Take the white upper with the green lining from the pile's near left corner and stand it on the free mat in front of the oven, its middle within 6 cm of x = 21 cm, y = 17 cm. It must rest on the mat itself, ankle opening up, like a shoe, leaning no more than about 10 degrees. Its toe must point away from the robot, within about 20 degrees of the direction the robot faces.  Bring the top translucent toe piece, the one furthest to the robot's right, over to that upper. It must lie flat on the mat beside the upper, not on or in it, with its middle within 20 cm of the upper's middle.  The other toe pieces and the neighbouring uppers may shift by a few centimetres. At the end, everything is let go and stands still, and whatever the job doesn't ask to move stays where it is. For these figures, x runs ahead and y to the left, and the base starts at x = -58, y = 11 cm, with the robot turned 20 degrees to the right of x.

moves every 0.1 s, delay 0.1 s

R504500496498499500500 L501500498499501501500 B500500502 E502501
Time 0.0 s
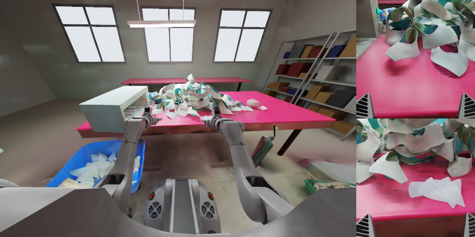C530 R562616440502545589600500498119e549593284 L445612442501543590600500499117e432592286 E500530

R507501492497499499500 L502501496497503502500
R518501482493497498500 L505501493494506503494
R525503473489496498500 L505500490491508505494
R536502466486495497500 L507499487489510507486
R537501463485494497500 L506498485488512507490
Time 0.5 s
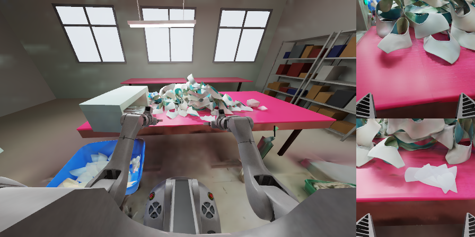C530 R568619431498556583600498504119e557593285 L447614438507552585599504490110e427588290 E500530

R545501459486494496500 L505498485487512508486
R529499477491497497500 L498497492493507505491
R538502468487496495500e595462501 L499498492493507505495
R548505456481495494500e604444500 L505503485488507506491
R561505446478494493500e604429499 L502501483486505508491e446418529
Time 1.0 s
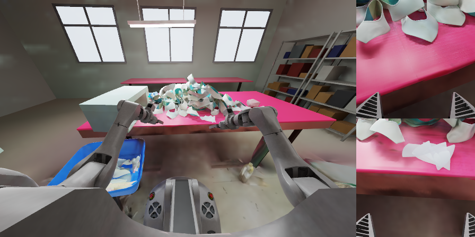C530 R576620419492570571599498514119e584585288 L453614432516566573595510470091e415576299 E500530

R570503441476494492500e596417498 L495501478483500511485e459408536
R578499443476495492500e580412499 L492502470479496513490e475401543
R579492453479498492492e557417501 L490501464475491514486e495401548
R565482469485498493492 L488500459473487516490e515405551
R546481476487496495492 L487497457471484517485e527375553
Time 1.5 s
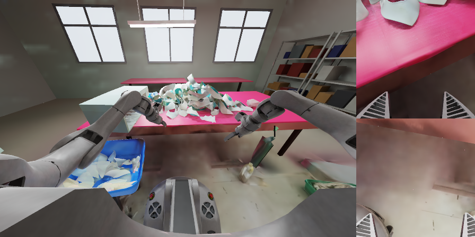C530 R598628392492592537596497528113e615555288 L462618425513579560592512464068e408554310 E500530

R542483476487496496500 L487493455470481519490e547359552
R539482477487496496494 L476487460472478520486e563358545
R536481479487495497500 L460480468475474521491e576373535
R528482485490495498494 L449472482482474519495e572398523
R523489484490495498500 L450465498490477516500e563424512
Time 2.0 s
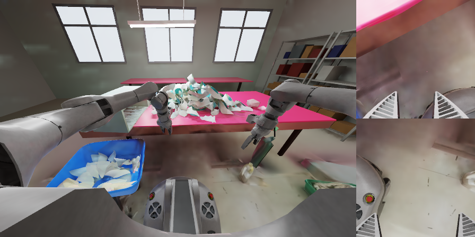C530 R617628373496600509593500537103e619536292 L472627407499595532592513464047e421525324 E500530

R515493489493497498500 L463463512498484511500e543449504
R508494497496498499500 L487469518503494504500e522472499
R504498499 L501489507
R502498502 L502496503
R500499501
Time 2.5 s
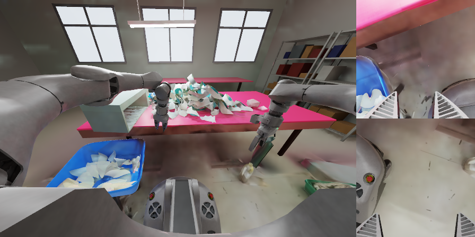C530 R623626368498600499591503541100e618532295 L461618408482595525595523478047e436507327 E500530

R501500500
hold
B505501499
B510503499
B514504499
B518506500
B520507500
B521507499
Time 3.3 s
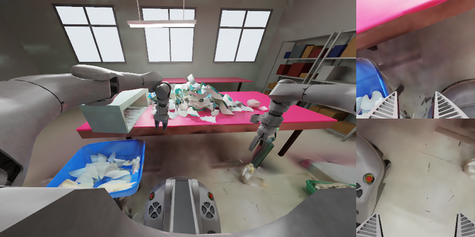C530 R623626369498600499591502541100e618532295 L462618408483595525595523478047e436507327 E500530

B521508499
B522508499
B522508499
B522508500
B522508499
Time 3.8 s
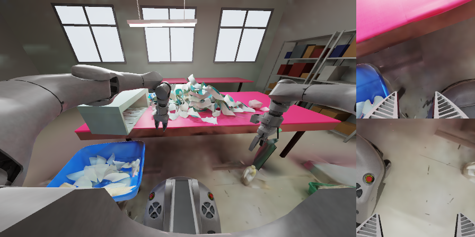C530 R623626369498600499591502541100e618532295 L462618408483595525595523479047e437507327 E500530

B521508499
B521508499
B521508499
B521508499
B521508499
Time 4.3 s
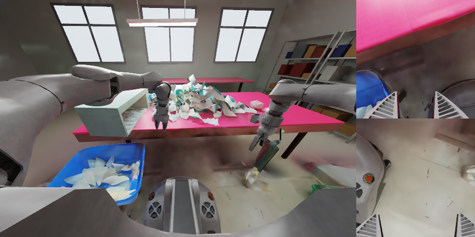C530 R623626369498600499591502541100e618532295 L462618408483595525595523479047e437507327 E500530

B521508499
B521508499
B522508499
B522508499
B522507499
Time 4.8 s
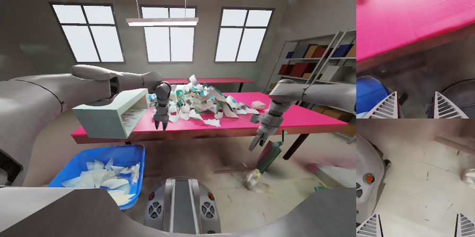C530 R623626369498600499591502541100e618532295 L462618408483595525595523479047e437507327 E500530

B522507499
B521508499
B521508499
B521508499
B521508499
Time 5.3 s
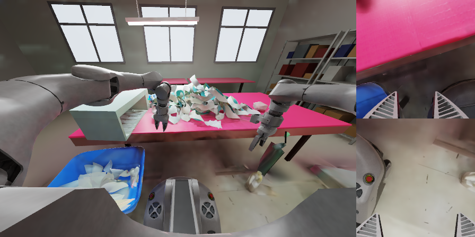C530 R623626369498600499591502541100e618532295 L462618408483595525595523479047e437507327 E500530

B521508499
B521508499
B521508500
B522508499
B522508499
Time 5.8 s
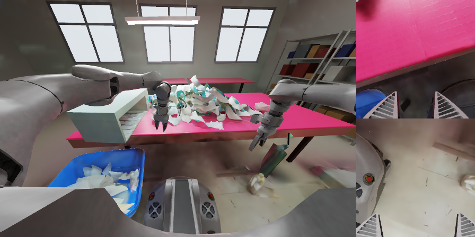C530 R623626369498600499591502541100e618532295 L462618408483595525595523479047e437507327 E500530

B522508499
B522508499
B521508499
B521508499
B521508499
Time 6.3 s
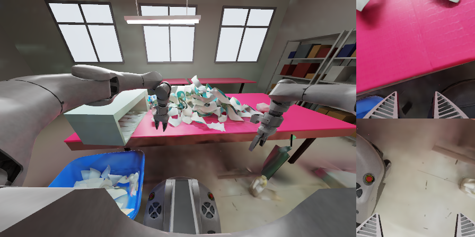C530 R623626369498600499591502541100e618532295 L462618408483595525595523479047e437507327 E500530

B521508499
B521508499
B521508499
B522508499
B522507499
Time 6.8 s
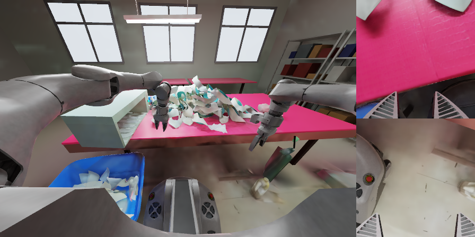C530 R623626369498600499591502541100e618532295 L462618408483595525595523479047e437507327 E500530

B522508499
B522508499
B521508499
B521508499
B521508499
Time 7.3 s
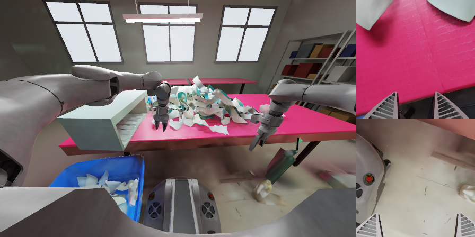C530 R623626369498600499591502541100e618532295 L462618408483595525595523479047e437507327 E500530

B521508499
B521508499
B521508499
B521508500
B522508500
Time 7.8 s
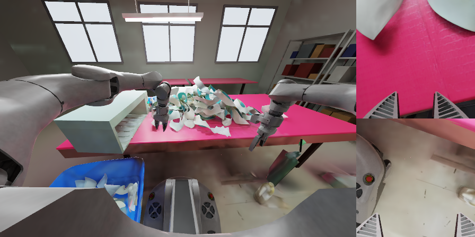C530 R623626369498600499591502541100e618532295 L462618408483595525595523479047e437507327 E500530

B522508499
B522508499
B522508499
B521508499
B521508499
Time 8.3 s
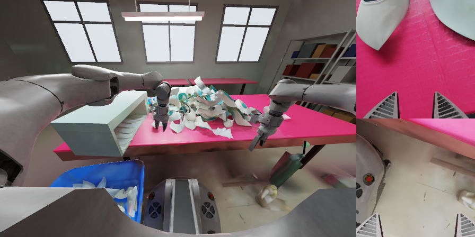C530 R623626369498600499591502541100e618532295 L462618408483595525595523479047e437507327 E500530

B521507499
B521507499
B521508499
B521508499
B521508499
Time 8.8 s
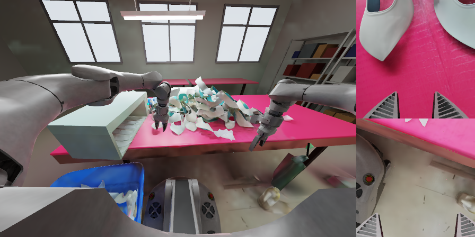C530 R623626369498600499591502541100e618532295 L462618408483595525595523479047e437507327 E500530

B522508499
B522508499
B522508499
B522508499
B521508499
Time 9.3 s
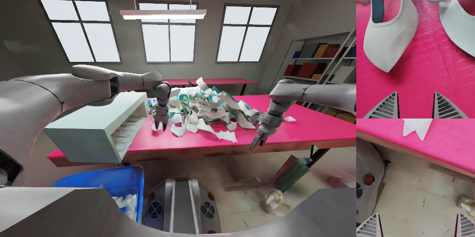C530 R623626369498600499591502541100e618532295 L462618408483595525595523479047e437507327 E500530

B521508499
B521508499
B521508499
B521508499
B521508499
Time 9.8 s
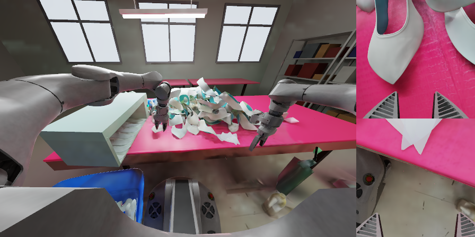C530 R623626369498600499591502541100e618532295 L462618408483595525595523479047e437507327 E500530

B521508499
B521508499
B522508499
B522508500
B522508500
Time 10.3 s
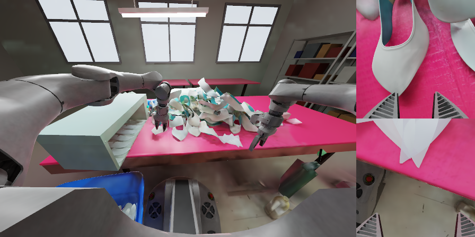C530 R623626369498600499591502541100e618532295 L462618408483595525595523479047e437507327 E500530

B522508499
B521508499
B521508499
B521508499
B521508499
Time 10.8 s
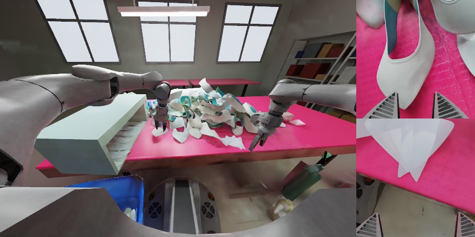C530 R623626369498600499591502541100e618532295 L462618408483595525595523479047e437507327 E500530

B521508499
B521508499
B521508499
B521507499
B521507499
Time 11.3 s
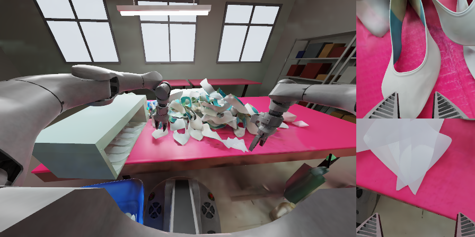C530 R623626368498600499591502541100e618532295 L462618408483595525595523479047e437507327 E500530

B522508499
B522508499
B522508499
B522508499
B521508499
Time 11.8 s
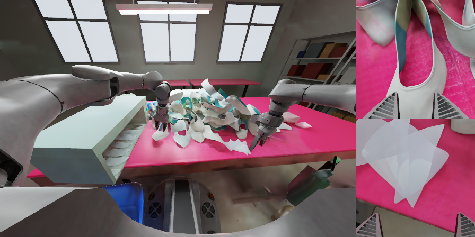C530 R623626368498600499591502541100e618532295 L462618408483595525595523479047e437507327 E500530

B521508499
B521508499
B521508499
B521508499
B521508499
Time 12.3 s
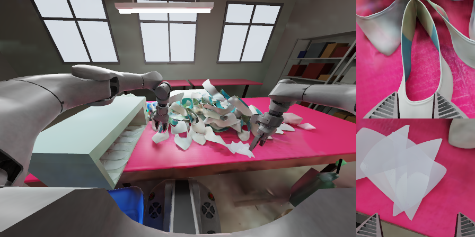C530 R623626368498600499591502541100e618532295 L462618408483595525595523479047e437507327 E500530

B521508499
B521508499
B522508499
B517506500
B512505500
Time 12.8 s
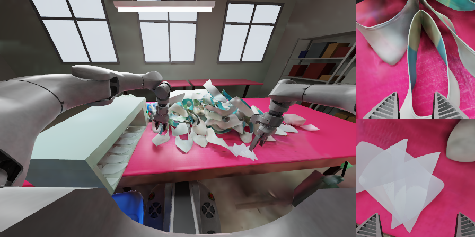C530 R623626368498600499591502541100e618532295 L462618408483595525595523479047e437507327 E500530

B507504500
hold
hold
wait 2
R498503503 L499504502
R496506506 L498507504
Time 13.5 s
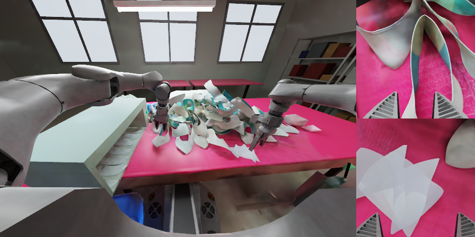C530 R624626369498600499591502541100e618532295 L462618409483595525595523479047e437507327 E500530

R491514512 L495515505
R488520517 L494521506e517504502
R488523514 L495524505e520505502
R490522510 L497516511
R493518505 L498516507
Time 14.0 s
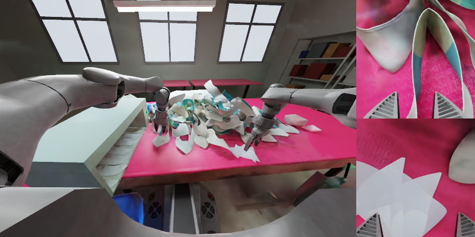C530 R621634375498600499591502541100e613536301 L459626412483595525595523479047e443509328 E500530

R495514502e497501503 L497517502
R497509501e499497501 L498512500
R500502504 L499507499
R499500503 L499504499
L499502500
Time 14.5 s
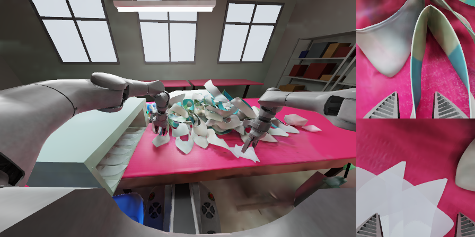C530 R619639376498600499591502541100e612537302 L459631413483595525595523479047e446512328 E500530

hold
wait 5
R500501500
R500502499
R500504499
R499505499500501500500
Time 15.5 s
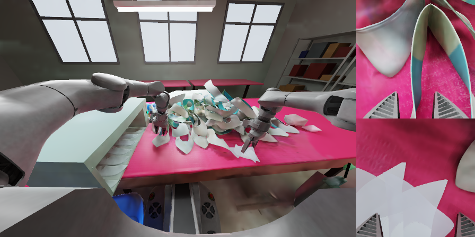C530 R619639376498600499591502541100e611537303 L459632413483595525595523479047e446513328 E500530

R499504500
hold
R499500500500500500495e501495500 L500500500500499500495
R499500500500500500495e501495500 L500500500500499500495
R500499501501500500494 L501500499500500500494
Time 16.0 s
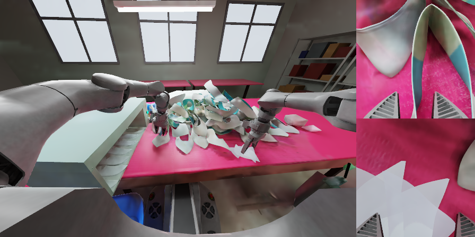C530 R619640375498600499592502540097e611537303 L458631413482595525595523479044e446513328 E500530

R501500501501500500494 L501500500500500500494
R501500501500500500495 L501500500500500500494
R502498501500500500494 L500500500500499500494
R502498501500500500494 L500500500500500500494
R502499501500500500494 L500500501500500500494
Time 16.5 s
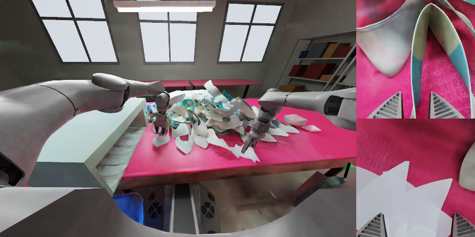C530 R619640375497600499592503540088e612537302 L459632413482595525595523479034e446513328 E500530

R502499501500500499494 L500500501500500500494
R501499501500500499495 L500500500500500500494
R501499500500500499495 L499501499500500500494
R501499500500500500507 L499501499500500500494
L501500500500500500494
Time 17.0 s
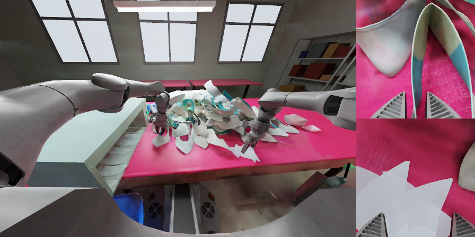C530 R619640376498600499591503540087e612536303 L458632413482595525595523479025e446513328 E500530

L502500500500500500494
L501500500500500500494
L500500500500500500494
L500500500500500500494
L500500500500500500494
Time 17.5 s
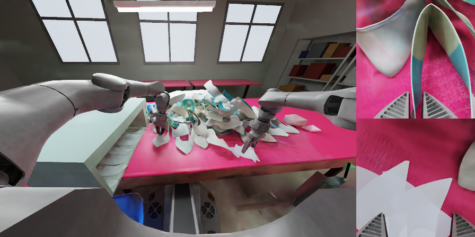C530 R619640375498600499592503540087e612536303 L459632413482595525595523479015e446513328 E500530

L500500500500500500495
L500500500500500500495
L501500500500500500495
L501500500500500500495
hold
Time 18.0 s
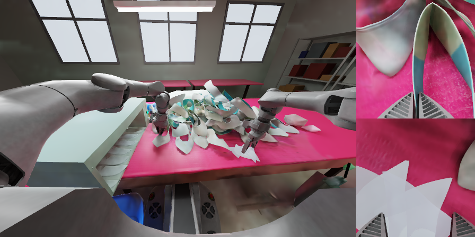C530 R619640375498600499592503540087e612536303 L458632413482595525595523479003e446513328 E500530

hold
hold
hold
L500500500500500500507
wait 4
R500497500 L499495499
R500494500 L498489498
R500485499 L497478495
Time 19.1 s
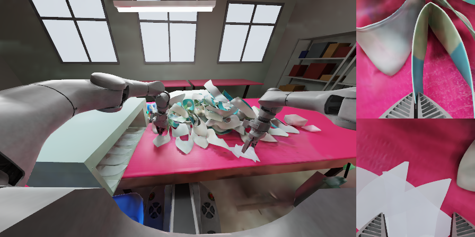C530 R619639376497600499592503540087e612536302 L459630413482595525595523479001e445512328 E500530

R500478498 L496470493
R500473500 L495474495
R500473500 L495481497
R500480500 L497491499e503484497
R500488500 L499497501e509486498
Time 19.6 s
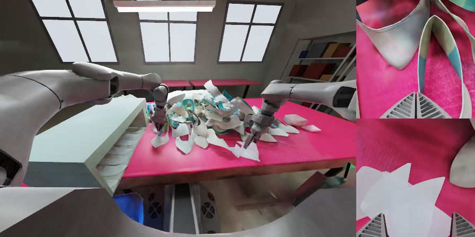C530 R619628376497600499591503540087e613531302 L457621409482595525595523479000e438505327 E500530

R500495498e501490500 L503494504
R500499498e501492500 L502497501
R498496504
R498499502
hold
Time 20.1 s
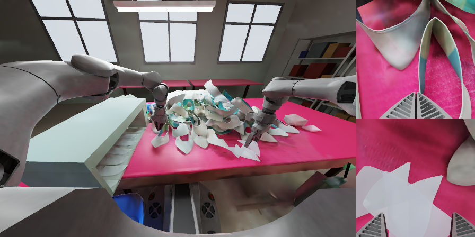C530 R620626375498600499592502540087e613528302 L457619410482595525595523479000e440502326 E500530

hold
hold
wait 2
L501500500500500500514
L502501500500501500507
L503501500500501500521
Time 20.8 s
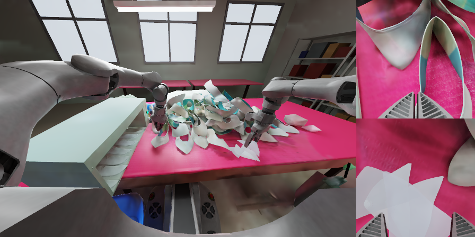C530 R619626376498600499592503540087e613528302 L457620410482595525595523479005e440502326 E500530

L504501500500502500518
L504504500500502500533
L504505500500502500525e506496499
L502510501500502500515e508500500
L502511505501502500505
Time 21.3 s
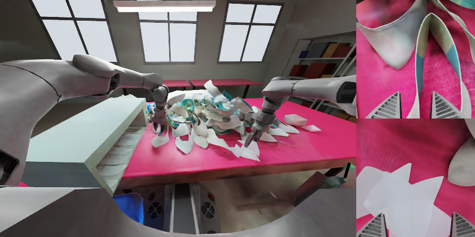C530 R619626376498600499592503540087e613528302 L458622409483595525595523477041e441503326 E500530

L498516506
L496520506
L497518505
L498516503
L498511501
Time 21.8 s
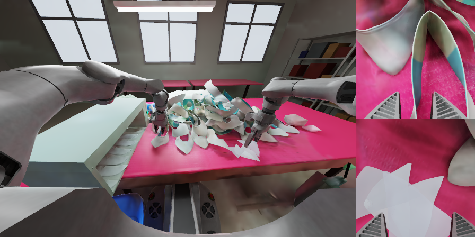C530 R619626376498600499592503540087e613528302 L458629412484595526594523476042e444507327 E500530

L499506500
L499502501
hold
hold
hold
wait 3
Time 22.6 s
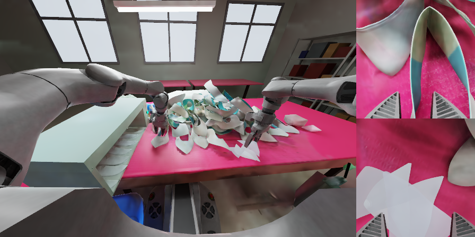C530 R619626376498600499592503540087e613528302 L458631412483595526594523476042e445508328 E500530

hold
L500501500499500500495
L500501500499500500495
L500500499500500500495
L500500499500500500494
L500499501500499499495
L501499501500500499494
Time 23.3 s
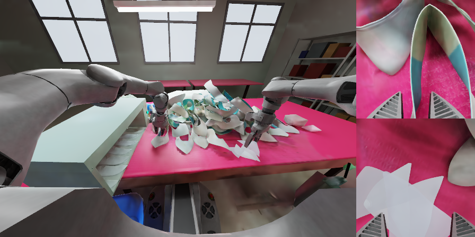C530 R619626376498600499592503540087e613528302 L457631412483595526594523476035e446509328 E500530

L501501499500500500494
L500500499500500500494
L500500500500500500494
L501500501500500500494
L501500501500500500494
